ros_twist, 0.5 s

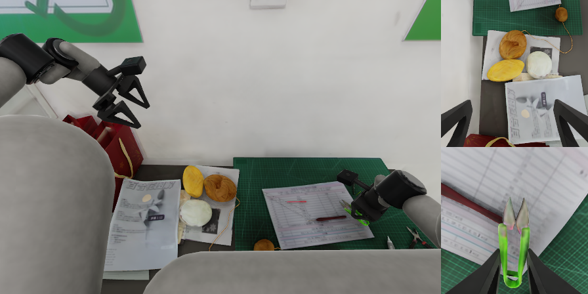R 381 -349 59, 12 6 -99, 59 -81 3, 25. L 504 262 352, -2 -57 -82, -100 3 0, 79. Base. Camera 62 58 678, 70 1 -71, 0 -100 -2

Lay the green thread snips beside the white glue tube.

right_twist: {linear: {x: -0.106, y: -0.034, z: 0.004}, angular: {x: 0.04, y: -0.04, z: -0.67}}
right_gripper: {position: 0.019}
left_twist: {linear: {x: 0.000, y: 0.000, z: 0.000}, angular: {x: 0.00, y: 0.00, z: 0.00}}
left_gripper: {position: 0.078}
cmd_vel: {linear: {x: 0.000, y: 0.000}, angular: {z: 0.000}}
